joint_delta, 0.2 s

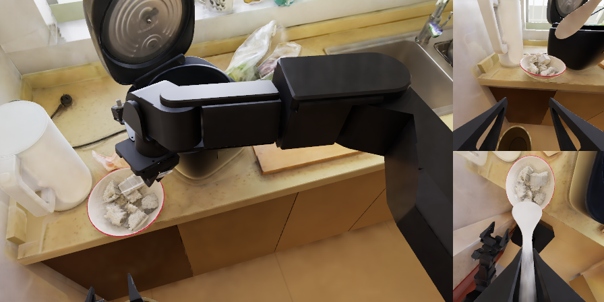R joints -87 0 86 -83 -105 -54 75, 426 122 259, -9 22 -97, 45 -86 -24, 16. L joints -28 1 10 119 4 -5 -15, 307 253 89, 97 7 -24, 7 -100 0, 70. Camera 113 71 773, 54 -15 -83, -27 -96 0

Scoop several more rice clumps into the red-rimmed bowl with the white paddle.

R429521520510517557543484
